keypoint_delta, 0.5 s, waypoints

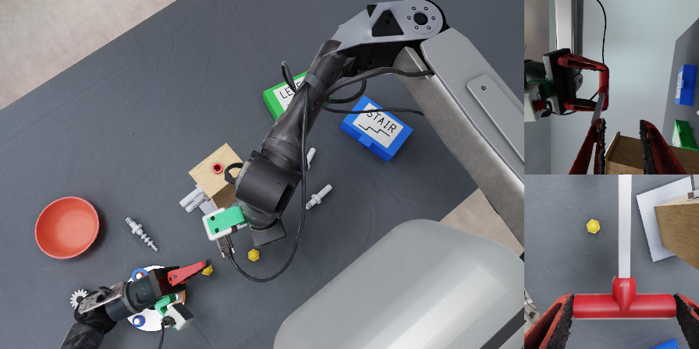R -5 688 118, -8 100 -1, -36 -2 93, 63. L -112 751 43, 89 -25 39, 23 97 10, 27. Camera 919, 0 96 28, 100 0 0

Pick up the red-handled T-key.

R502526474500499511508501481 L510495505499494498501502498
